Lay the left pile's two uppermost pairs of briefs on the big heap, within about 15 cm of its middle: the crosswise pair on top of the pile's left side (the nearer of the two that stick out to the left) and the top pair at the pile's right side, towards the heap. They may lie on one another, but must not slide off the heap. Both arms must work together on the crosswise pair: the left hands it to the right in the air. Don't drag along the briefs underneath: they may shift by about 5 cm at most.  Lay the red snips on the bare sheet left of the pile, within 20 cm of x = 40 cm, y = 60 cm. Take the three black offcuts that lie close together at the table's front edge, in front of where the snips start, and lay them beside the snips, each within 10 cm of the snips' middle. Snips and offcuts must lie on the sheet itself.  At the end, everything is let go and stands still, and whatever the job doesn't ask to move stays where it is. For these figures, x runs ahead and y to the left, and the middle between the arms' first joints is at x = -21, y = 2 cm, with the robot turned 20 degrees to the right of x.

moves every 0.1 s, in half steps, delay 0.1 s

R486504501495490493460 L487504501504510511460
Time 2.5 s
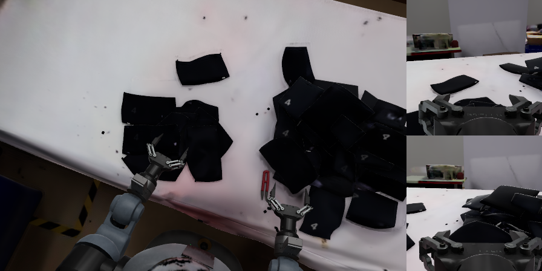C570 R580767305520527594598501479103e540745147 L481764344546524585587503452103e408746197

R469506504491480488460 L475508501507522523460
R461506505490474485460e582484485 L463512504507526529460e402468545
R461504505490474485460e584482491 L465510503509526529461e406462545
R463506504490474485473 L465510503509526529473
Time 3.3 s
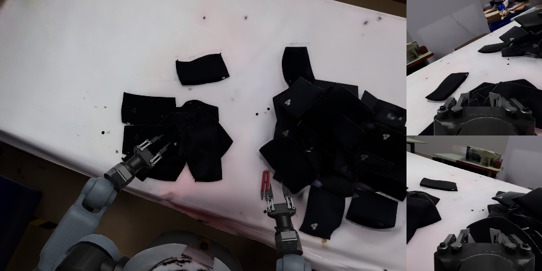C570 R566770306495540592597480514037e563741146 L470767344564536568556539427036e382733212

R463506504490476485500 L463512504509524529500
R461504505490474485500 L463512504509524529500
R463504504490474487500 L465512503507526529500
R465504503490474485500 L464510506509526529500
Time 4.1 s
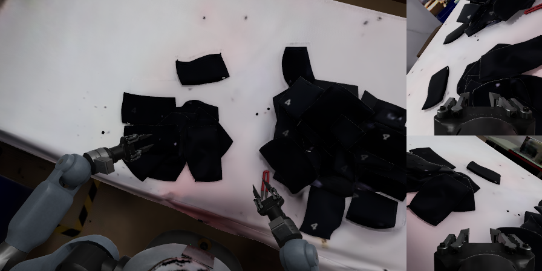C570 R551773307474557578579466551037e587738159 L457771345567556548506561421036e366717228

R461506505490474487500 L464510506508524527500
R467506504490474485500 L465512505508524527500
R467506502490476485500 L464510506509524529500
R465506505490476485500 L463510504507526529500
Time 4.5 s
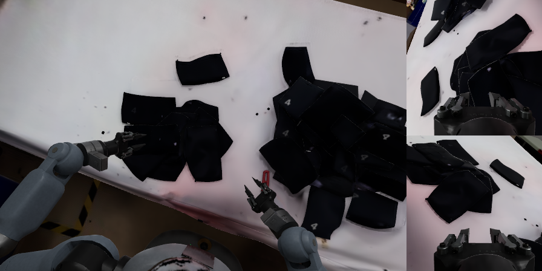C570 R543775307467566568564463567037e597737171 L450774345563566540479565427036e362710235

R463508504490474485500 L465508503508526527500
R468506506490476485500 L465510505508524527500
R469506504490476485500 L465512503507524528500
R468506506490474487500 L465508505509526529500
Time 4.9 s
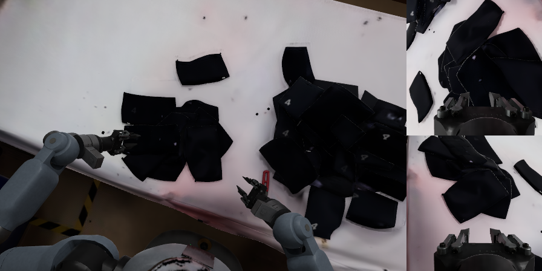C570 R536777308464575555547463580037e603737186 L443776346556576533453562437036e360704241

R464506506490476487500e502514577 L465508503509526529500
R466506507490476485500e497516579 L467508502508526527500
R461504505489476487500 L465508505508526527500
R467506509490476487500 L465510505507524528500
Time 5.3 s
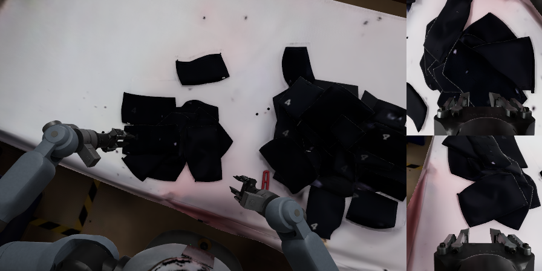C570 R528778308463583542527466590037e604738202 L436778346545585528430553452036e359699246

R465508505490476485500 L465508505507524528500
R465508505490476485500 L467508502508526527500
R464506506490474487500e491492585 L467508502508526527500
R481504505494484491500 L483504500504514516500
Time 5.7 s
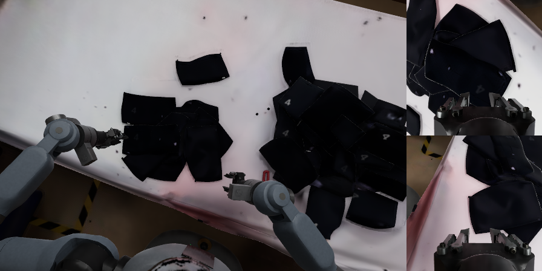C570 R521780308465589529507471596037e604737218 L428780347532591526413540469036e358696250

R484502504494488491500 L486502503503512514500
R481506501492486490500 L479506502505516517500e497476514
R476504505494486491500 L481504501507518517500e496474512
R488504503496492495500e508476536 L491502499504510509500
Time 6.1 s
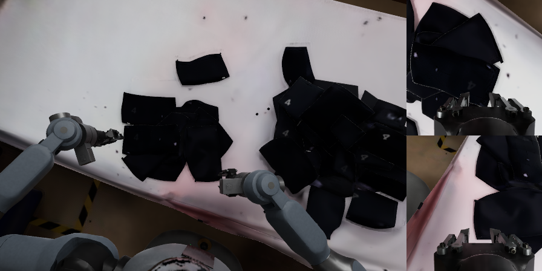C570 R517780309468592522497475597037e603735228 L424781347525593527407531480036e358693252

R489502500497492497500e512470532 L493502498501508508500
R495504504497492493500 L490502502502510510500
R491504504497490493500 L487502501504510511500
R486504501495490493500 L487502501504510511500
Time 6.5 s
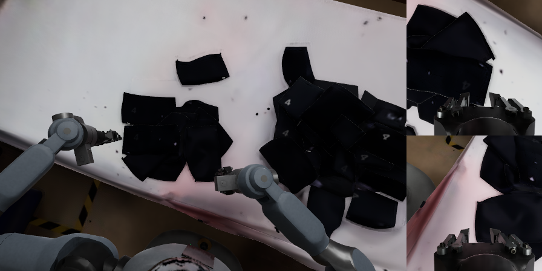C570 R515781309470594518490478597037e603730235 L422781347520594527404525486036e358691254

R487504501495490493500e503468542 L491504499502512510500e499482509
R492502501497494497500e507470528 L496502500500508506500e500482511
R502500506
hold
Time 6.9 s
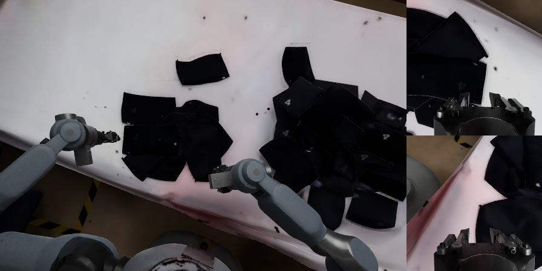C570 R513781309472595515485480597037e603727241 L421782347517595527403521491036e358689255

hold
hold
R493530505 L501528508
R489556511 L503556512
R487566505 L498564507
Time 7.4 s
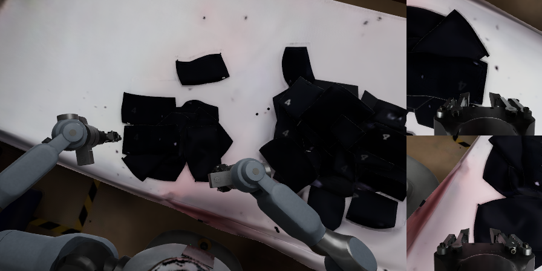C570 R512786311472595515485480597037e602728241 L422787349518595527403521492036e358687258

R493542503 L497540503
R494534502e499498503 L497532503
R494532507e500498504 L498532507
R498532505 L497532503
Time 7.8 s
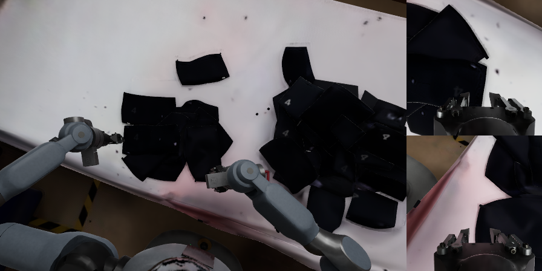C570 R511795312472595515485480597037e600731241 L422795350518595527403521492036e359684264

R495526504 L498526505
R494522500 L499522503
R494518502 L497518503
R496516501 L496516501
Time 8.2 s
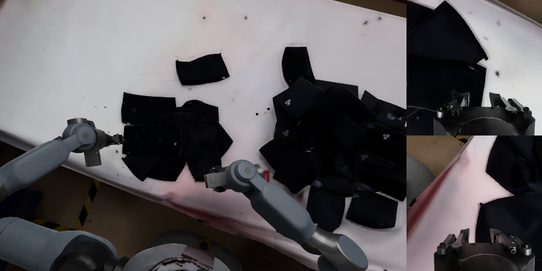C570 R510799313472595515485480597037e599732241 L422799351518595527402520492036e361681269

R496516501 L499516503
R496516500 L499516503
R496514500 L498514501
R497510499 L498508501
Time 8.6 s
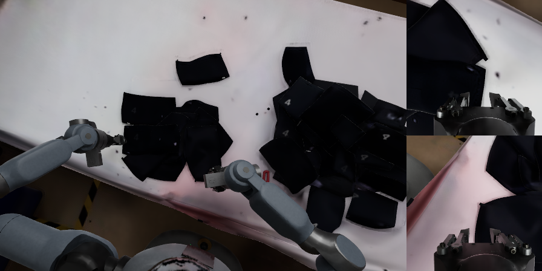C570 R509801313472595515485480597037e598733241 L422802351517595527402520492036e362680272

R498504501
hold
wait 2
R497508499 L499510498
R497516499 L500516500
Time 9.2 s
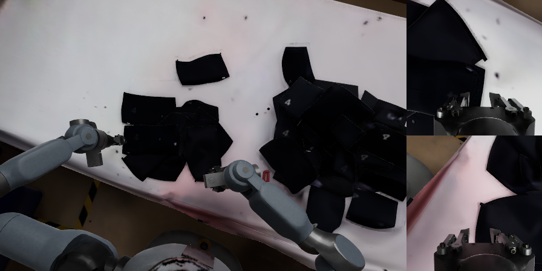C570 R509802313472595515485480597037e598733241 L422803351517595527402520491036e362679273

R499520498 L497516499
R500518500 L498514501
R500516500 L497514499
R500516500 L499514498
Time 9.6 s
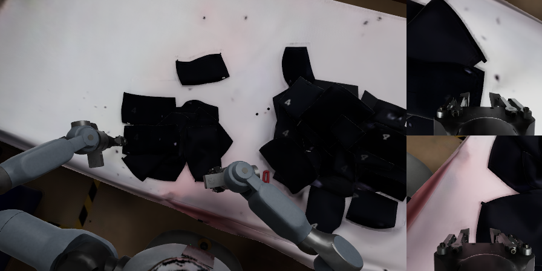C570 R509806314472595515485480597037e597734240 L422806351517595527402520491036e363678276

R499514498 L499514498
R499508498 L499508498
R501506497 L497504499
R501504497
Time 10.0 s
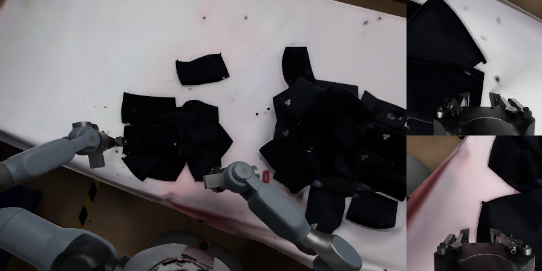C570 R509807314472595515485480597037e597735240 L422807351518595527402520491036e364678278

R501504497
R501504497e495508493
R501504497e495508493
R501504497
R501504497
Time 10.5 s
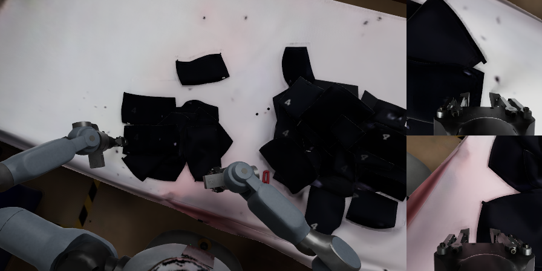C570 R509807314472595515485480597037e596736239 L422807352517595527402520491036e364678278

R501504497
R501504497
R501504497
R501504497
R501504497
R501504497500500500463 L499500498500500500463
R501504497500500500463 L499500498500500500463
R503506490497500499474 L499500498500500500475
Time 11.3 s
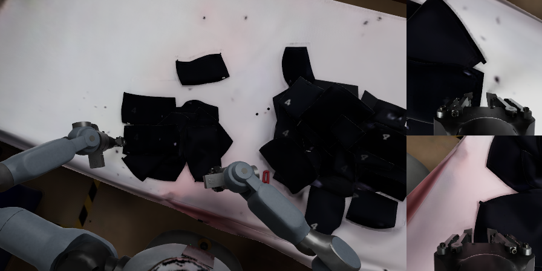C570 R508806315471594516485479597010e596736239 L422807351517595527402520491009e364678278

R503508492497500499491 L500500500500500500491
R503508492497500499491 L500500500500500500491
R503506492497500499491 L500498500502500499491
R503464503504502500491 L511460500500496496491
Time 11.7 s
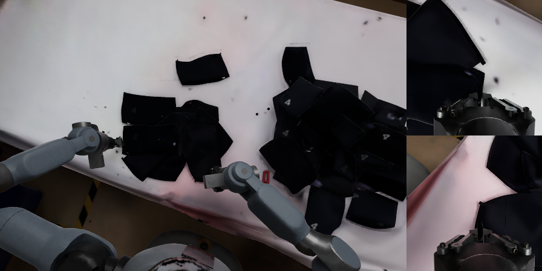C570 R508806314471594516485479597009e597735239 L422807351517595527402520491009e363679275

R501422514513502499491 L522422502499494492491
R499388535520502501491 L537400511502496488491
R494382539522502502491 L536400510503496490491
R495388543522502502491 L540404508503494490491
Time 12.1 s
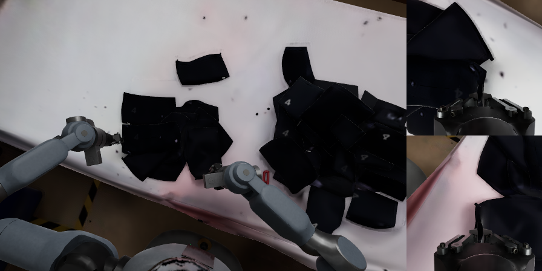C570 R509790318472593525487470595009e599732241 L425791350520594526404524487009e360683266

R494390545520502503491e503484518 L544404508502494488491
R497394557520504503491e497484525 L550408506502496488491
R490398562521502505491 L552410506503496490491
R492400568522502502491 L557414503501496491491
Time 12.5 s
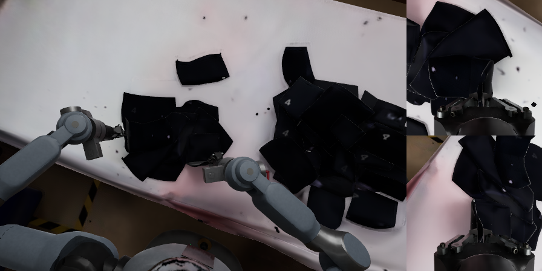C570 R508771328471588537490458590005e599728246 L434773351526593526407531482009e359686262

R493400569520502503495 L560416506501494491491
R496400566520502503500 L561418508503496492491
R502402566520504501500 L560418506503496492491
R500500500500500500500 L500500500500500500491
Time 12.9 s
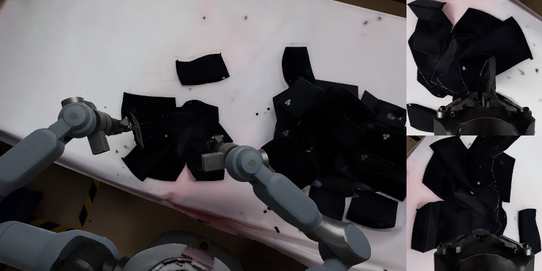C570 R508753341472582549492447584000e598724251 L446757351530591527410536478009e360685265

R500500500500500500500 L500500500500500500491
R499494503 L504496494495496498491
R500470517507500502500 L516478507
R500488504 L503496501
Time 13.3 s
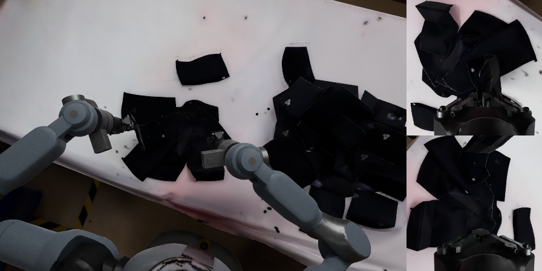C570 R508754340472583548492448585000e598723252 L446758351530592527410536477009e360684266

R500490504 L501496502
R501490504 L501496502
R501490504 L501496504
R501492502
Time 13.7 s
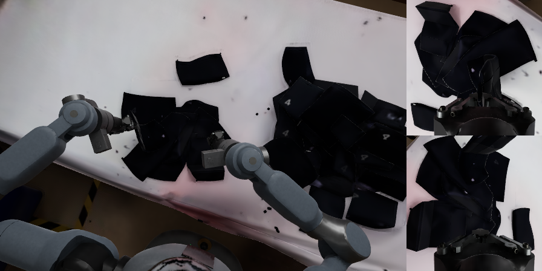C570 R508754341471582549492447584000e598723252 L446758351530592527409536478009e360684266

R498496501
hold
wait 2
R502524484491502499540
R504550466482504498540
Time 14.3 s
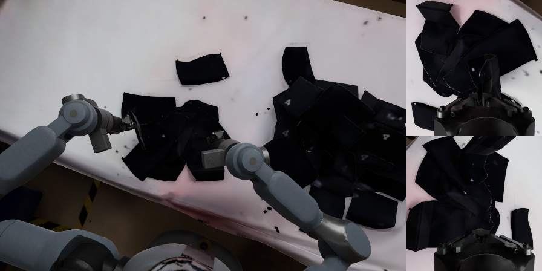C570 R508754340471583548492448585007e598724252 L446757351530591527410536478009e360684266

R505566457476504499540
R505566457477504501540
R505566457477504501531
R501564459477504501519
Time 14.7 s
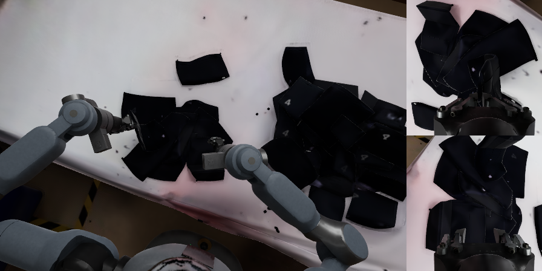C570 R509767331473590535494462592063e596727250 L446757351530591527410536478009e360684266

R502562461478506500507
R501564459477506501500
R500564457477504501500e487522488
R498566473483502500500
